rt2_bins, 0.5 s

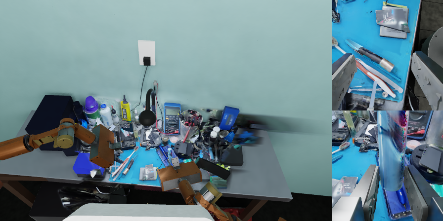R 449 -58 135, 84 24 -49, 27 -96 0, 18. L 460 165 149, 7 -52 -85, -99 -17 2, 41. Camera -15 -23 960, 68 -1 -73, 1 -100 2

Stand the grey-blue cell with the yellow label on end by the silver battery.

0 120 178 100 140 93 136 221 122 126 129 170 136 140 129
